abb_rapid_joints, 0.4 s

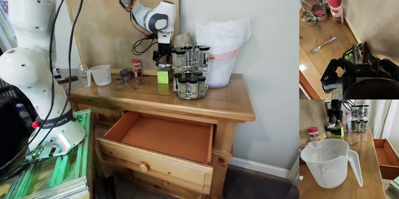R joints 0 23 24 -108 11 135 87, 587 294 112, 0 31 -95, 95 28 9, 84. Camera 217 -590 350, 25 85 -46, 94 -32 -10
MoveAbsJ [-0.4,22.8,24.2,-108.4,11.5,134.5,87.4], vmax, fine, tool0;
g_MoveTo 84.4;

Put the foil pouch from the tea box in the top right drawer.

MoveAbsJ [1.4,26.2,23.2,-106.1,10.0,136.5,89.4], vmax, fine, tool0;
g_MoveTo 84.2;
